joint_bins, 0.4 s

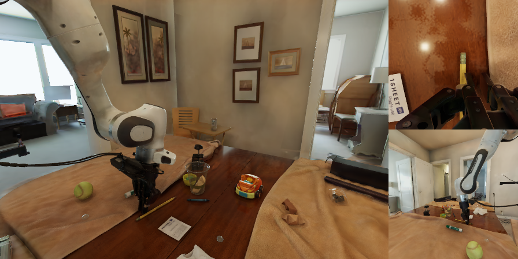R joints 13 19 -3 -139 2 145 3, 421 78 20, -21 -2 -98, -10 100 0, 16. Camera 192 -445 445, 64 72 -27, 75 -66 -1

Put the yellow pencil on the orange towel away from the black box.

129 106 124 121 123 135 131 48
